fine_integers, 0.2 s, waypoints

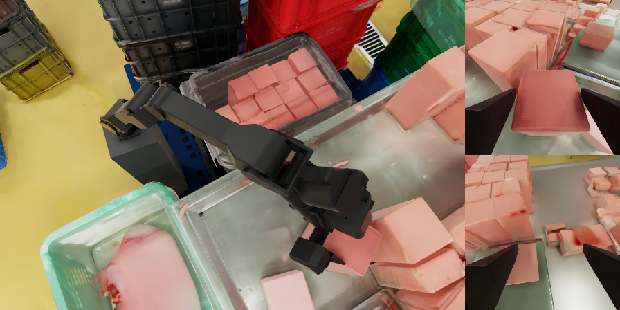R 357 -443 270, 76 0 -64, -1 -100 -2, 86. L 369 -54 204, 47 -65 -59, -81 -59 1, 86. Camera 162 -15 759, 11 31 -94, 93 -36 -1
35734,-44319,27010,-28386,319,-13202,8600,36869,-5386,20367,22184,-11140,11115,8600

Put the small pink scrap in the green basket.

35735,-44298,27008,-28385,316,-13236,8600,36563,-4728,20842,22222,-11132,11123,8552
